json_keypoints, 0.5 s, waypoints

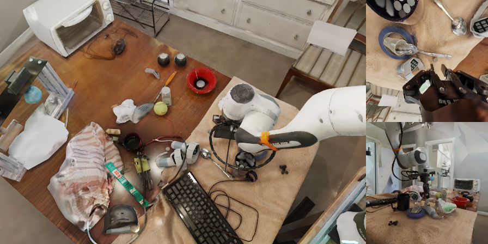R 608 90 81, 11 -14 -98, 76 65 -1, 31. Camera 359 546 1046, 35 -30 -89, -65 -76 0
{"arm": {"points": [594.8, 106.3, 198.7, 588.3, 73.5, 80.7, 626.9, 106.1, 80.3]}}

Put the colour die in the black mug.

{"arm": {"points": [603.5, 100.2, 139.0, 592.3, 71.7, 20.3, 633.1, 101.0, 20.1]}}
